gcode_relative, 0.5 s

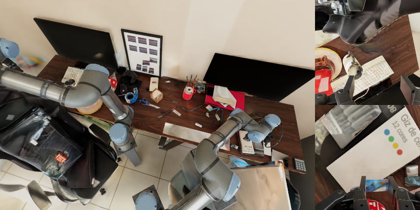R 836 -174 79, 0 0 -100, -93 -36 0, 33. L -374 731 528, -5 35 -93, -42 84 34, 67. Camera 77 -209 1194, 22 45 -86, 90 -45 0

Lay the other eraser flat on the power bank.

T1 G91 G1 X-70.6 Y50.6 Z160.6 A-3.4 B1.3 C21.1 S0.0
T2 G91 G1 X0.0 Y0.0 Z0.0 A0.0 B0.0 C0.0 S66.2
